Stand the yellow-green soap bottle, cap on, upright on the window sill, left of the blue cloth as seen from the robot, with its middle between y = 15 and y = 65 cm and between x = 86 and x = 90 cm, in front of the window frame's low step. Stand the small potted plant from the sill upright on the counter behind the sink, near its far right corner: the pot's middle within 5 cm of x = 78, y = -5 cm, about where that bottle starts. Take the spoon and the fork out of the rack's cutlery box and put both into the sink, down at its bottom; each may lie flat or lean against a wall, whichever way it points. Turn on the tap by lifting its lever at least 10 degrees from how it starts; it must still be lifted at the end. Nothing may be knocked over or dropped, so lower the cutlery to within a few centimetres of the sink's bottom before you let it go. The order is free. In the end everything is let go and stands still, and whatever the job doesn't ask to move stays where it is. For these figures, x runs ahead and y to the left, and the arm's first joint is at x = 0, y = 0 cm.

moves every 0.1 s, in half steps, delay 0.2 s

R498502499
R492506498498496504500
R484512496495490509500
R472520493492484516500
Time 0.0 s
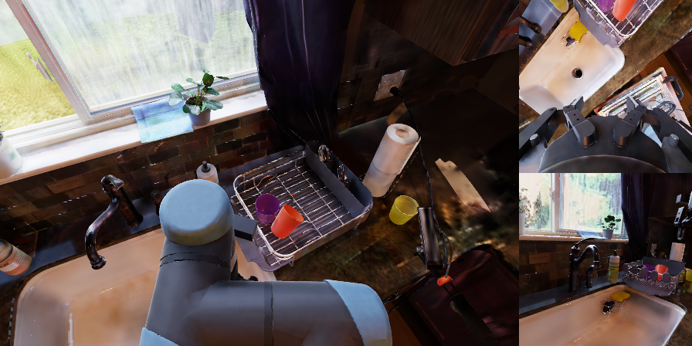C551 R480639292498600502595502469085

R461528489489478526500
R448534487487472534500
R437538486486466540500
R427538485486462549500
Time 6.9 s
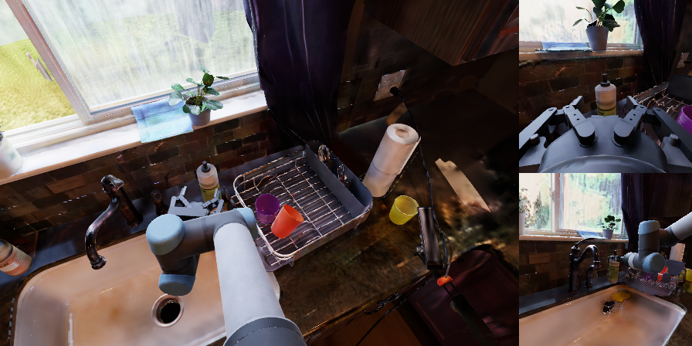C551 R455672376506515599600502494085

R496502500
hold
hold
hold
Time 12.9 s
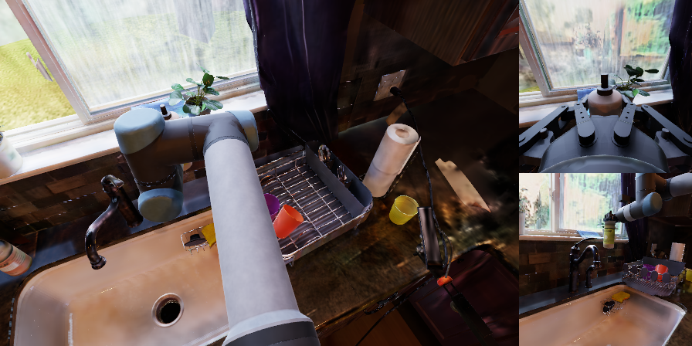C551 R438615391478517596597500522059

R446400473502482501490
R461428480502488501490
R476456486502492501490
R485474490
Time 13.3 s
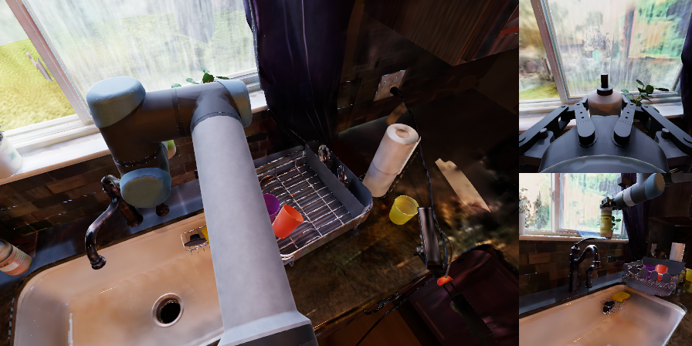C551 R430601387470516594595500531059

R490484493
R494488495
R496490496
R497494496
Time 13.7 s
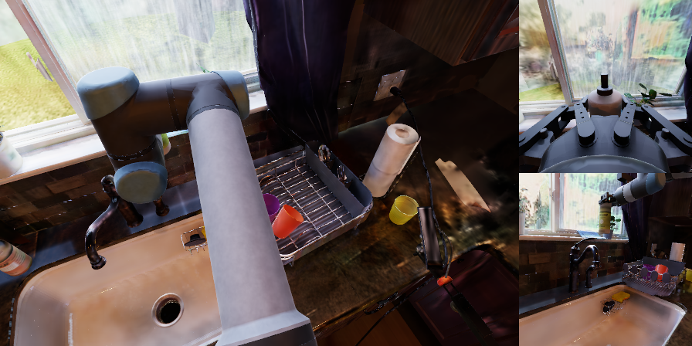C551 R429599387468516593595500532059

R499496497
R499496497
hold
hold
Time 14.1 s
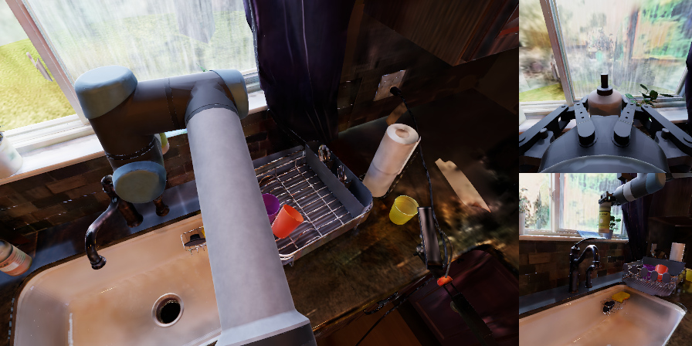C551 R428598386468516593594500533059

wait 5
R495502506
R473500518500498500490
R441498533500494500490
R401498549498490499490
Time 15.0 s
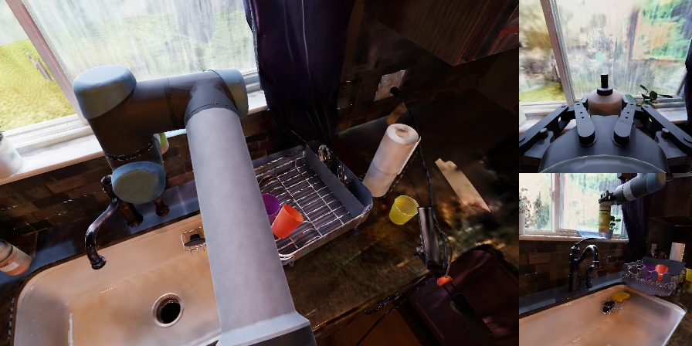C551 R428597386468515593595500533059

R364502561498486499490
R333510566498484499490
R309520563498482499490
R299532553498480499490
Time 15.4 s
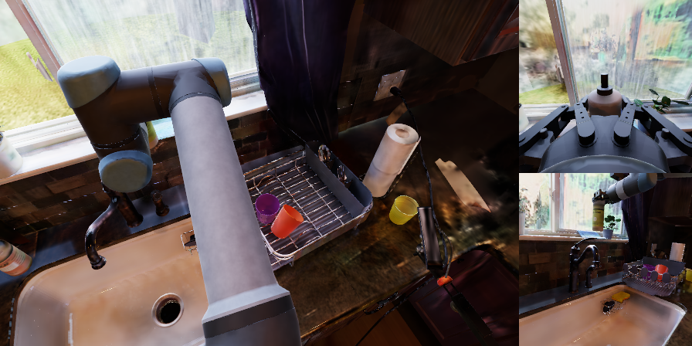C551 R416596392464515592593500537059

R301542539499480502490
R315548525499482502490
R341550514499484502490
R378544506498488499490
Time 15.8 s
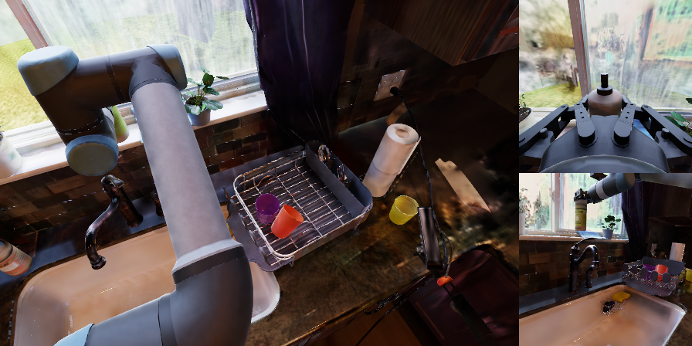C551 R392599398457515589590500544059

R419534502498492499490
R453524501
R475516501
R488512501
